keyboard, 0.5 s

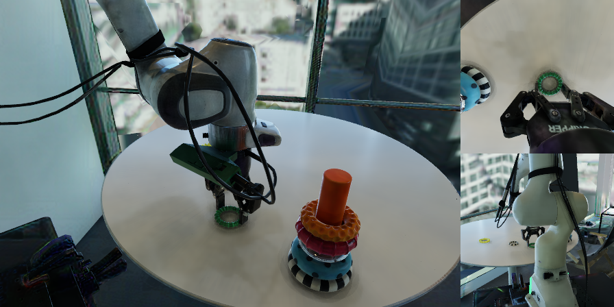R 3 406 487, 0 100 -1, -74 0 67, 62. Camera 417, 0 47 88, 100 0 0

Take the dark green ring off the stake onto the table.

> x40
